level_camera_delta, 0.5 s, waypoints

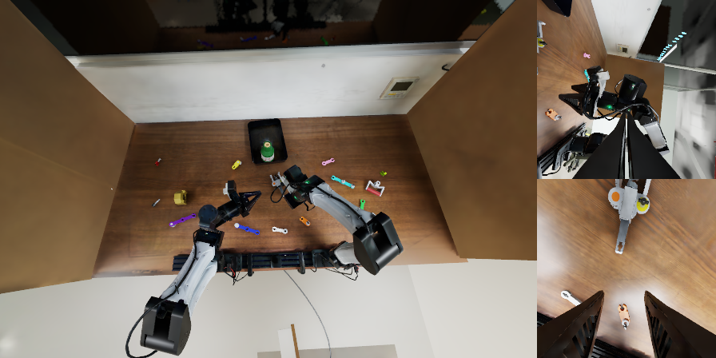R 105 826 227, -7 99 12, 83 -1 56, 52. L -47 666 202, 85 0 53, -9 -99 15, 2. Camera 910, -1 93 37, 100 1 0

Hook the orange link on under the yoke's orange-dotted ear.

R557502413496473499490 L500500500500500500499
